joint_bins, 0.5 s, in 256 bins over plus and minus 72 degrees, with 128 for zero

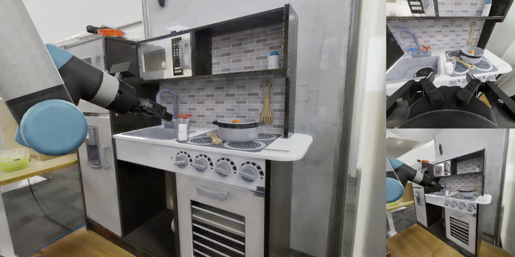R joints -196 -63 135 -225 -82 -3, 604 1 87, 89 -11 -45, -13 -99 -1, 85. Camera 175 -437 150, 79 59 -16, 59 -80 -4

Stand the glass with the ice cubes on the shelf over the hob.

128 127 128 130 127 129 255
